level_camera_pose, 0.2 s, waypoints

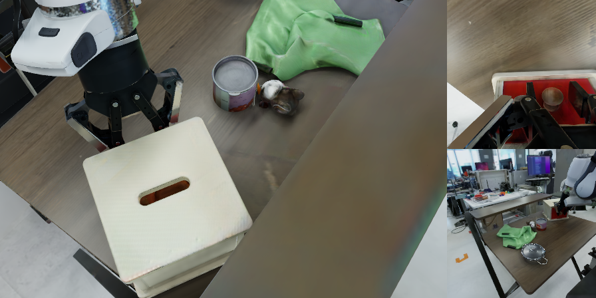R -101 505 252, 15 93 -34, 92 0 39, 42. Camera 562, 0 89 45, 100 0 0
R475626313515593466592500539042

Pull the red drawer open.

R475626313515593466591500541042
